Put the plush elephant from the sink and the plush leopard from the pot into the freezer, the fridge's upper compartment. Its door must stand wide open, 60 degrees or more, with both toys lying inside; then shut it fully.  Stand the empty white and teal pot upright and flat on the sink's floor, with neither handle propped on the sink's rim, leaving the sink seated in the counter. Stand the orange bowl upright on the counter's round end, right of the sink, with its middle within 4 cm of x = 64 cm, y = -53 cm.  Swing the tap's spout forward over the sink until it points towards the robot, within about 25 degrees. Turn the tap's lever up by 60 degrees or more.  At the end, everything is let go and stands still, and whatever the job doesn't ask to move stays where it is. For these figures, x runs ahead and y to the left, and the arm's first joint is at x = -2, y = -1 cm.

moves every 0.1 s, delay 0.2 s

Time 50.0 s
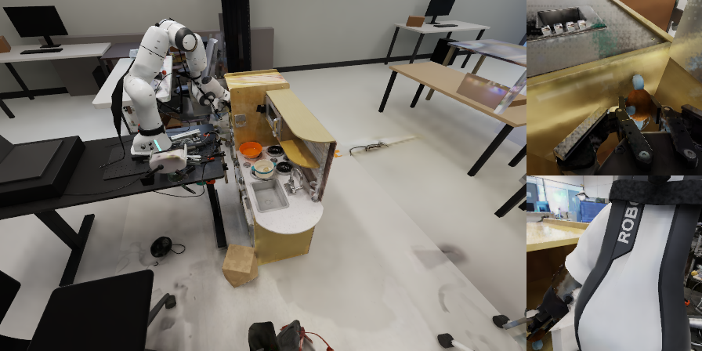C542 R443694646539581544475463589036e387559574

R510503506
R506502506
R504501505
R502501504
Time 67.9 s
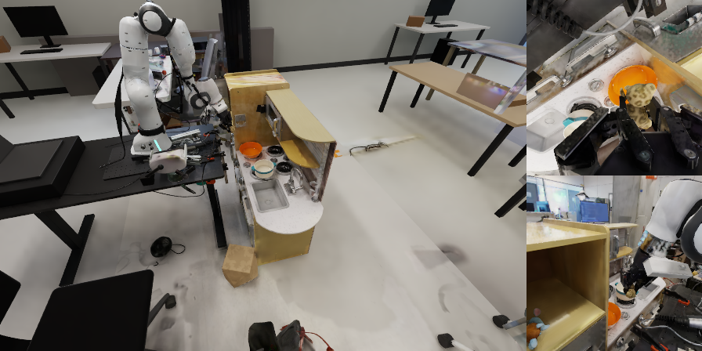C542 R438690574527595513520481596034e372537546

R465479527498481502490
R469483532498481500490
R474485535498480499490
R479488535498481498490
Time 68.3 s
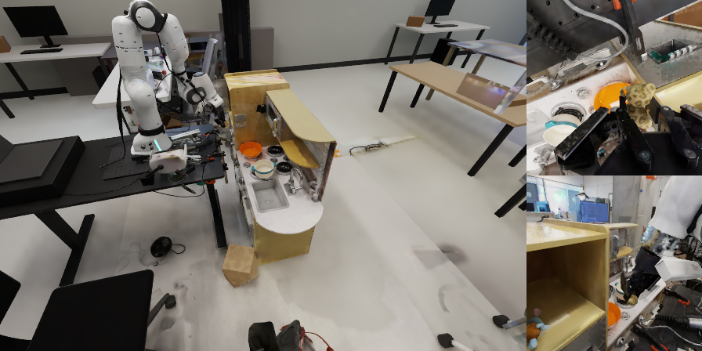C542 R428686583523596517502482598034e365534546

R488494540499484496490
R498498543500487494490
R506502547501490491490
R510504538501493493490
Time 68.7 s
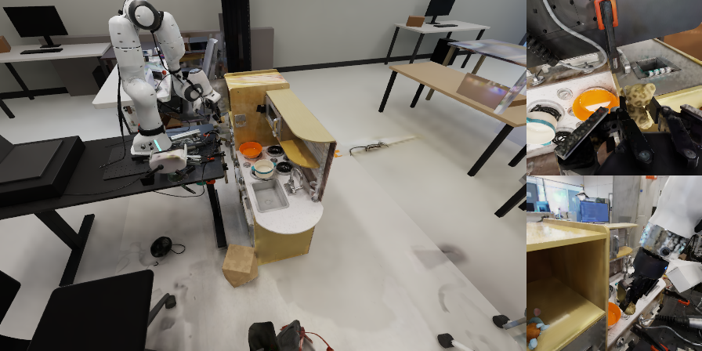C542 R421684594523595520484483597034e362533548

R519510538501495492490
R528513538501497491490
R535515542501497489490
R530515536501498491490
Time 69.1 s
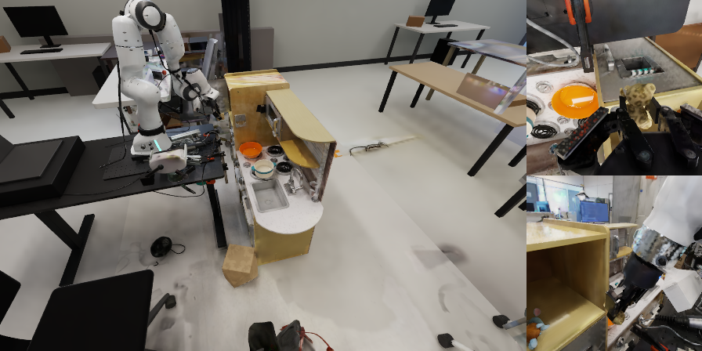C542 R422685604529593524478482596034e362536557

R531515539501498491490
R535514540502499490490
R536512541503499490490
R541513541503499490490
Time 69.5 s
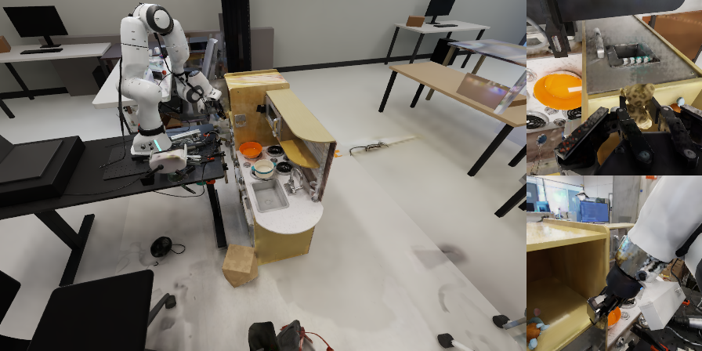C542 R429689613537589526475483595034e365542569

R544514539503499490490
R544514536502500490490
R541513532502500491490
R535512529502500492490e513530526
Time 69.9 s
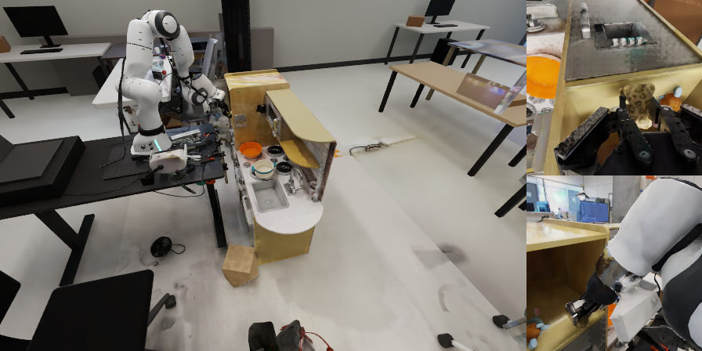C542 R438691622545585528473483595034e368550578

R530510526502499494490
R525509523502499495490
R521507521502499497490
R518506519
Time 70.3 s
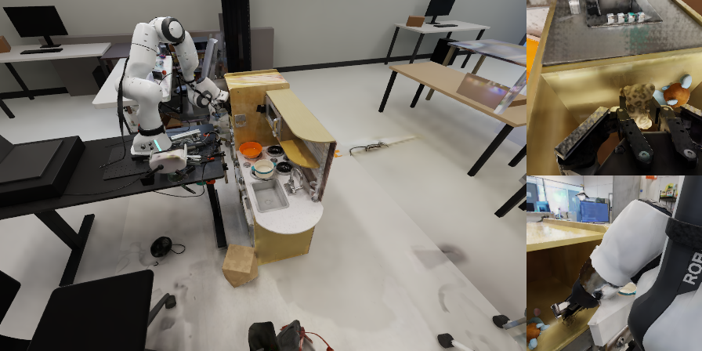C542 R446694627551581529472484595034e370556585

R516506517
R515505516
R514506515
R514506514e506511506
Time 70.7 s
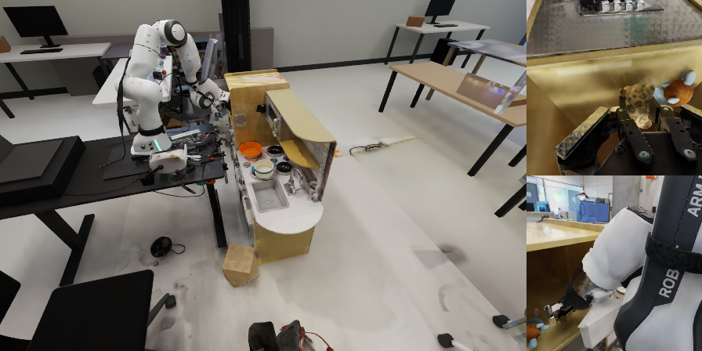C542 R450695630553580529472484595034e371559587

R512506513e505510506
R509506512
R506506511
R503505512
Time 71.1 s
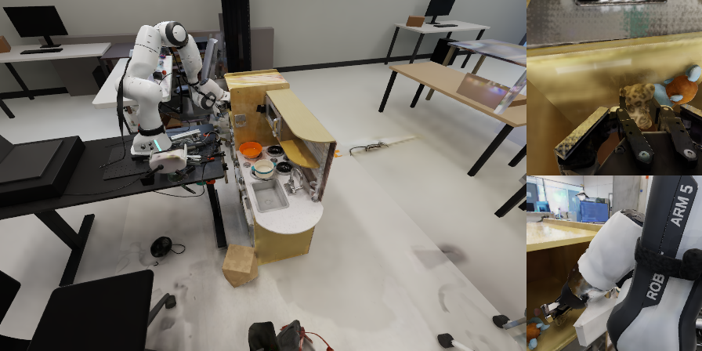C542 R452695630554579529471485595034e372561588

R502504512
R502504511
R502504509
R502503505
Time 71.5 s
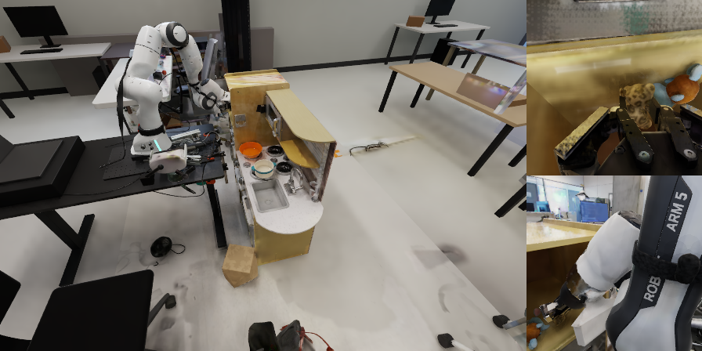C542 R453696632553579530471484594034e372561588

R501502502
hold
hold
hold
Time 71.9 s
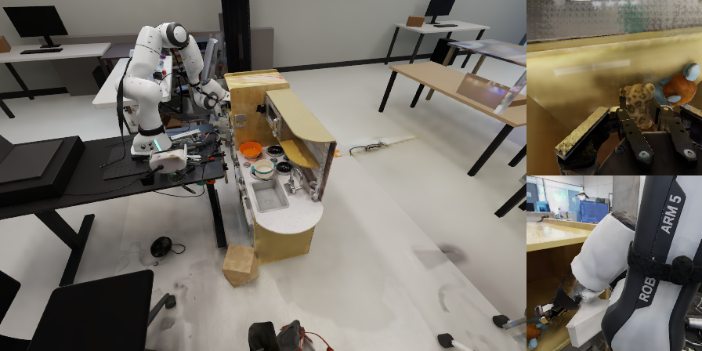C542 R453696634552580530471483594034e372562589

R499500499500500499517
R499500499500500499517
R499500499500500499517
R499499500500500499510
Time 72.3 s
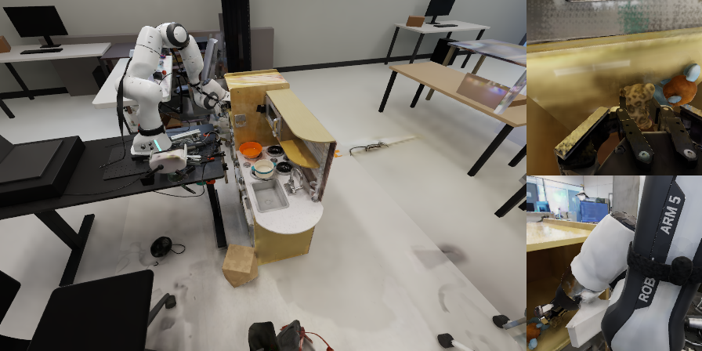C542 R453697633552580530471483594045e372562589

hold
hold
hold
hold
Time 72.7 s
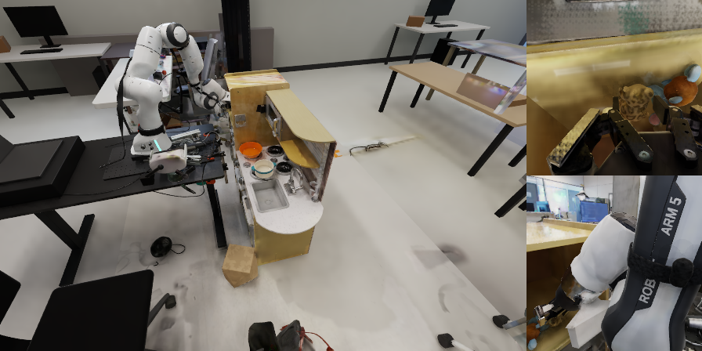C542 R453697634552580530471483594051e372562589

hold
hold
hold
hold
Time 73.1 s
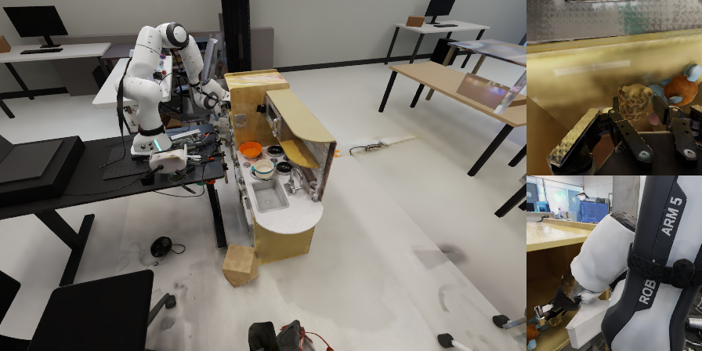C542 R453697634552580530471483594051e372562589

R491497493500500502500
R483495488499500504500
R471491481498499506500
R461485477498499508500
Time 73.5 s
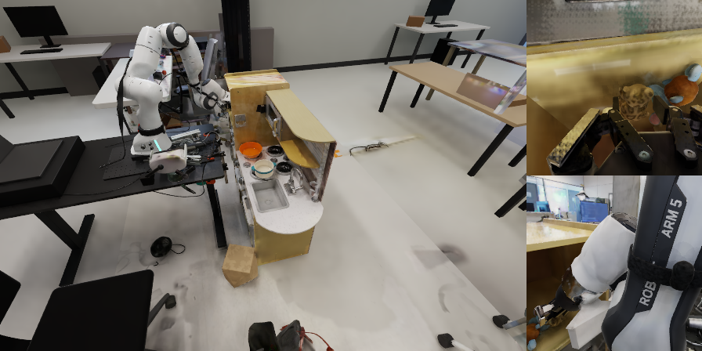C542 R452697632552580529472484595051e371561589

R459482477499499509500
R458480479499498509500
R461482481498498509500
R465484483498498509500
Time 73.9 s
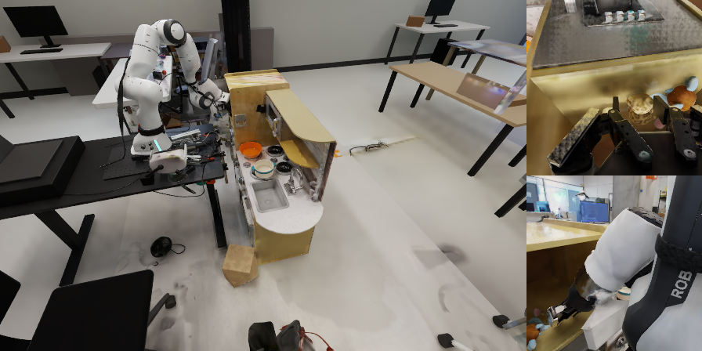C542 R444695626549582528473484595051e369557585

R469487486498497508500
R475488490498497507500
R478490492498497506500
R481491494498497506500
